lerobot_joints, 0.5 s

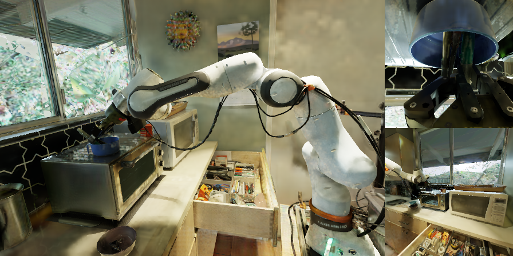R joints 24 24 -11 -85 19 157 -19, 825 220 320, 71 26 -66, -34 94 1, 18. Camera 193 758 508, 37 -90 -22, -93 -37 -5
{"j1.pos": 23.8, "j2.pos": 23.6, "j3.pos": -10.8, "j4.pos": -84.7, "j5.pos": 18.8, "j6.pos": 157.3, "j7.pos": -18.6, "grip.pos": 21}

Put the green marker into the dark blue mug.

{"j1.pos": 23.8, "j2.pos": 22.1, "j3.pos": -10.6, "j4.pos": -85.5, "j5.pos": 18.8, "j6.pos": 157.1, "j7.pos": -18.9, "grip.pos": 0}
